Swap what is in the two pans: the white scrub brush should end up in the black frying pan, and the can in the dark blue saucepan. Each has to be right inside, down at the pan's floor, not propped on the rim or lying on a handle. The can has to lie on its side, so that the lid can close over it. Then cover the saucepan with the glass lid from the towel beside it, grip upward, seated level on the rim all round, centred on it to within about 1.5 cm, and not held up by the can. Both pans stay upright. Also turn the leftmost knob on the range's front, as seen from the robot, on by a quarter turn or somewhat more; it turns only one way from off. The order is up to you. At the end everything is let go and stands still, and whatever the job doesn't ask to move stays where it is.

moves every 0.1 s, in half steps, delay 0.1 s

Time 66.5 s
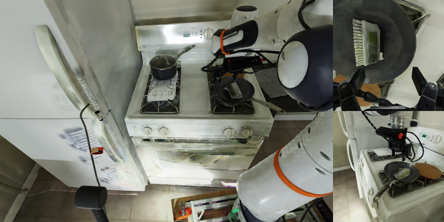C546 R559639430497599513597500523076e567537308

R350524412509484490500
R356522417512484490500
R359520420515484489500
R359518423515484489500
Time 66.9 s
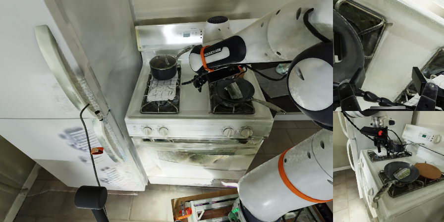C546 R533641419499599516594496533076e566536301

R359516423515484489500
R359516426514484491500
R359516429514484491500
R360518431515484492500
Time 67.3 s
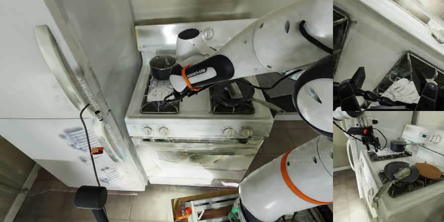C546 R509643408501598521590490543076e564536298

R361530433515484492500
R361544436515484492500
R379562443522486490500
R395572452531486490500
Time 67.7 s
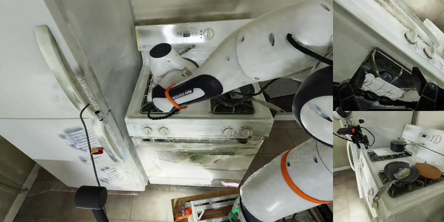C546 R485646396502595530583482552076e559536298

R418576463543490491500
R436576466553492492500
R453578468558494493500
R462578471559494497500
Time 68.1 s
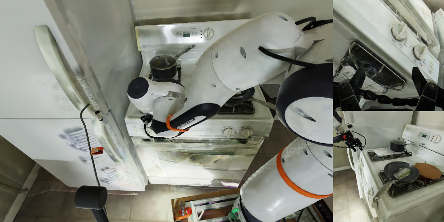C546 R474654391505586550578466552076e554537302

R468582473559494497500
R469586475561494496500
R463588475562494497500
R453590471562492497500
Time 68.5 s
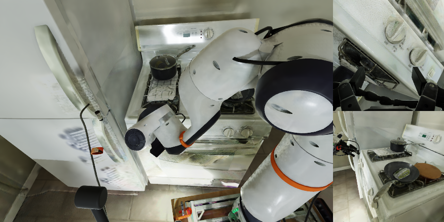C546 R471665387506566575574447541076e545540310

R440588480561494499500
R427586491559496500500
R420580505551502503500
R419576515545506504500
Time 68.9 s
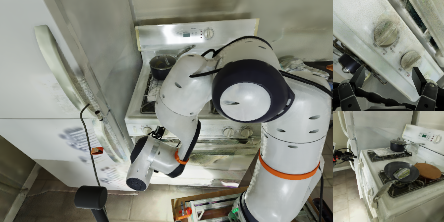C546 R464676384506536593570432522076e527552323

R432564522534506504500
R442550522526506504500
R458534519517504505500
R471516511510502507500
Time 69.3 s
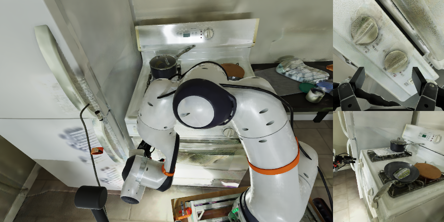C546 R458683386509523597570429510076e514564329

R479506505506498505500
R485500502505498507500
R486498501503496506500
R489500501503496506500
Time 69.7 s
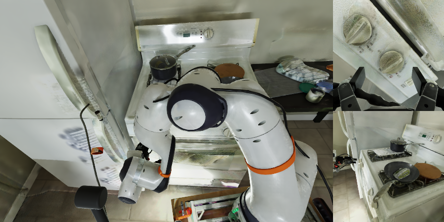C546 R456684387510521597570430508076e511568330

R490502499504496504500
R496502499
R499504499
hold
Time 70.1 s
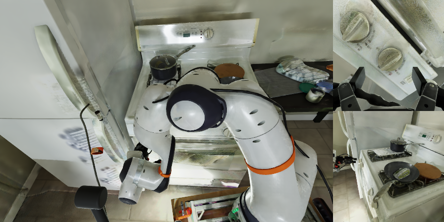C546 R455684387508519598572431508076e511568330

hold
hold
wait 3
R501502514499500499492
R503506527499500499492
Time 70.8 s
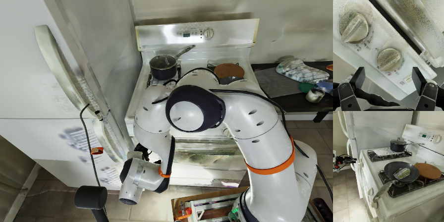C546 R455684387508519598572431508074e510569331

R503508535499500499494
R501510528
R501514525
R500516521494500500500
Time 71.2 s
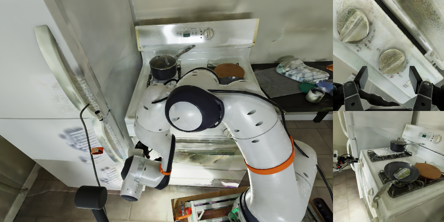C546 R455684391508517598572431506067e510569331

R500516521492500500500
R501518523492500500500
R501518523492500500500
R501518525493500499500
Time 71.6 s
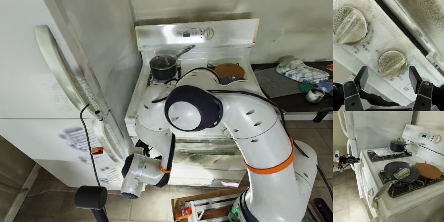C546 R455684394508517598572431506067e510570332

R499516518493500499500
R499516513493500499500
R499514507493500499500
R499514504493498499500
